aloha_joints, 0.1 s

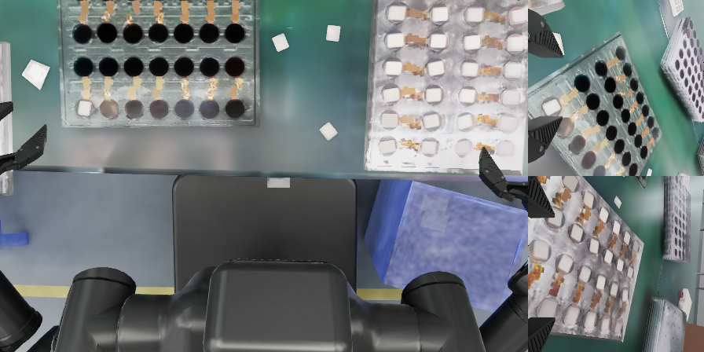R joints 42 -8 -62 -139 -14 40 69, 270 -450 141, 75 31 -58, 38 -92 -1, 108. L joints 35 25 58 -126 6 37 -80, 291 458 134, 62 -42 -66, -57 -82 -1, 71. Camera 276 7 1070, -10 0 -100, 1 -100 0
[0.603, 0.441, 1.019, -2.197, 0.108, 0.638, -1.392, 0.66, 0.732, -0.146, -1.074, -2.431, -0.244, 0.694, 1.198, 1.00]

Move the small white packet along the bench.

[0.593, 0.733, 0.909, -1.995, 0.095, 0.520, -1.493, 0.65, 0.732, -0.146, -1.074, -2.431, -0.244, 0.694, 1.198, 1.00]
